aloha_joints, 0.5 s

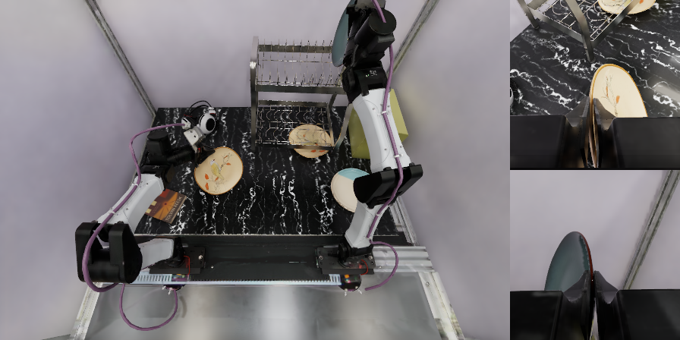R joints 11 111 131 2 26 -25, 542 -289 577, 90 -28 35, -37 -90 24, 5. L joints -2 71 43 5 48 25, 345 180 212, 59 -76 -26, -80 -58 -13, 5. Camera -119 10 853, 51 1 -86, 0 -100 -1
[-0.042, 1.240, 0.753, 0.082, 0.834, 0.433, 0.06, 0.188, 1.940, 2.294, 0.036, 0.458, -0.439, 0.06]

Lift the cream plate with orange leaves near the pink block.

[-0.042, 1.240, 0.753, 0.082, 0.834, 0.433, 0.00, 0.184, 1.978, 2.291, 0.163, 0.385, -0.593, 0.00]
